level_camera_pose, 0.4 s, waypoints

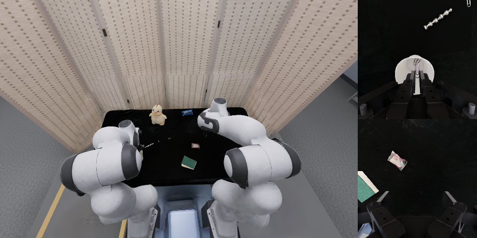R 240 900 602, 0 100 0, 84 0 54, 85. L -299 990 496, 1 100 -2, 100 -1 -3, 7. Camera 1109, 1 78 63, 100 -1 0
R560725400500600500584500554085 L425747374501600498600499497007

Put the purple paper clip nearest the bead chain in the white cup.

L424747373500600500600500498000
